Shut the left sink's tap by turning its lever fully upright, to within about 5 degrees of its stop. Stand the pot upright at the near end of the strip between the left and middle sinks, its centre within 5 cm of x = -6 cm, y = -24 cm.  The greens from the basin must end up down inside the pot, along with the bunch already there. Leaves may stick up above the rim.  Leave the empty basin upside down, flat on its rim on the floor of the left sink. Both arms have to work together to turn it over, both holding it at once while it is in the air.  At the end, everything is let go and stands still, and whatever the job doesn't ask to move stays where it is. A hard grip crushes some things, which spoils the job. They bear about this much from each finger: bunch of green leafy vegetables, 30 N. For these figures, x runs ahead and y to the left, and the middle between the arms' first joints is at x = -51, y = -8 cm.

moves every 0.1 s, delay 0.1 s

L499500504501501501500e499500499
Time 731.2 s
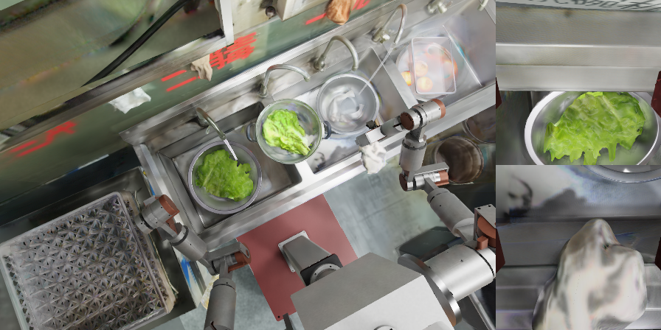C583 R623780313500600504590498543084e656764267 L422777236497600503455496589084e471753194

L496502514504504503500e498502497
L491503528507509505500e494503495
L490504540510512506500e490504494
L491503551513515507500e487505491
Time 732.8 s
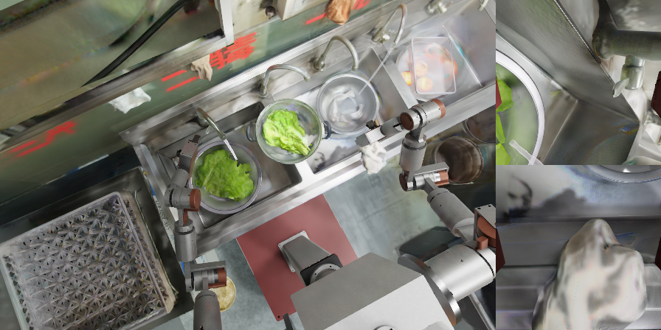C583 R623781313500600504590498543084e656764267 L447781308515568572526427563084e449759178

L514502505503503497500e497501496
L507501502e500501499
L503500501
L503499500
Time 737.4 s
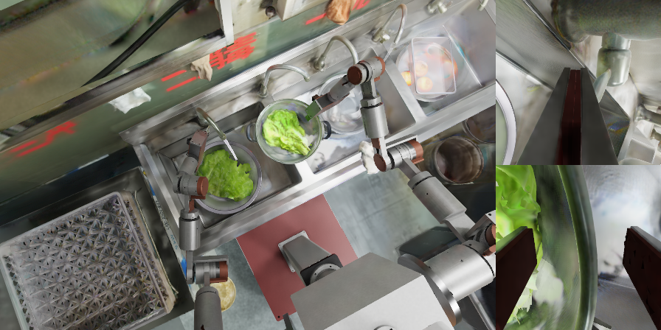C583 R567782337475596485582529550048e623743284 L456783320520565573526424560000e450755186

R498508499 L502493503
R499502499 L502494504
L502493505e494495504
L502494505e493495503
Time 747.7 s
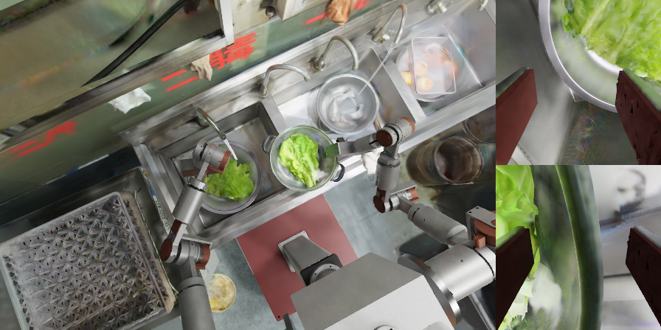C583 R585785296471596497595529511052e632769247 L450786275485597482599516504044e440720211

L500500500493544492500e504504500
L501501500493544491500
L500500500493544491500
L500499500494544492500
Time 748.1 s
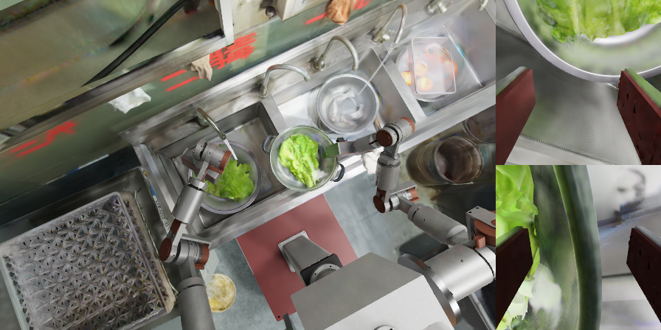C583 R585785296471596497595529511052e632769247 L451786275486597481578500438045e440719211

L499499500494543492500e503505499
Re506501503 L499500500493543492500e506508499
Re506501504 L501501500493543492500
L500500500493544491500
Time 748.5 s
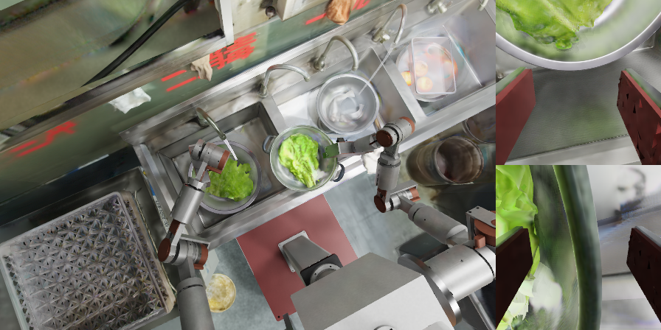C583 R585785295471596497595529510052e633769247 L450785275485597481520484403045e439719211

L499499500494544491500
L499499500494544492500e503506498
L500500500493544492500e506509499
L501501500496524495500
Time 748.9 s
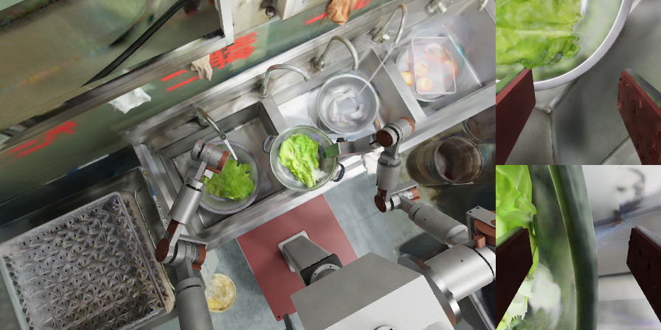C583 R586785295471596497595529511052e634769247 L449785275485597481451476416045e438718211

L500500500500504499500
hold
hold
R500494501e503499507
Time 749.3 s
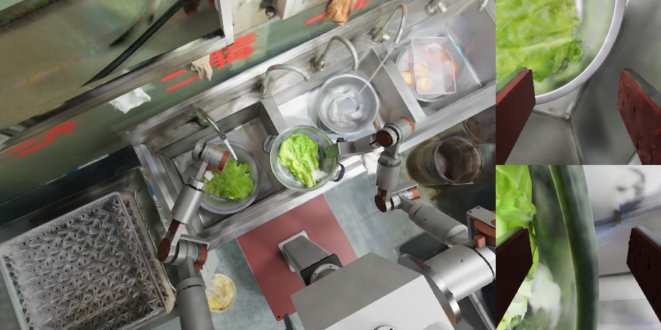C583 R585785295471596497595529511052e634769248 L450785275486597482440477424045e439718211

R501478503500500502500e510495524
R505464504e518489540
R512460502e523485548
R517465501501499498500e523483544
